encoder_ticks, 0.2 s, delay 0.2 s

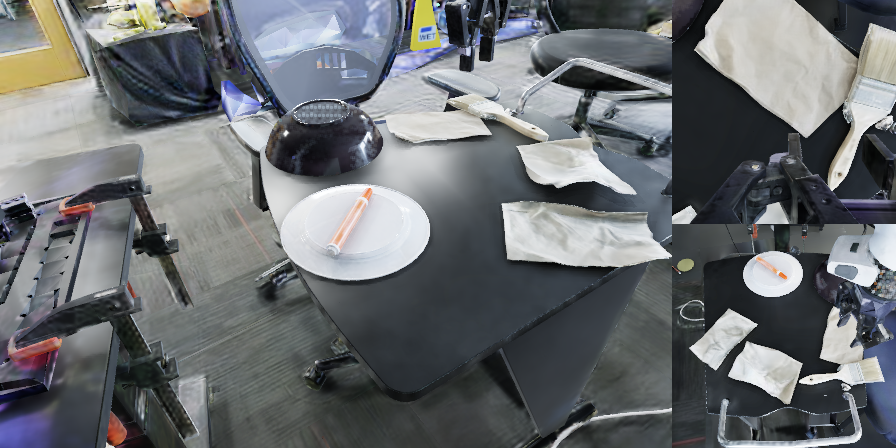R joints 25 54 -15 -72 8 126 75, 735 177 116, 3 -7 -100, 90 43 0, 51. Camera 335 -415 350, 19 76 -63, 95 -30 -7
2330,2659,1883,1227,2141,3486,2899,51

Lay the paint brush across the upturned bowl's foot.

2278,2742,1895,1259,2231,3656,2993,42
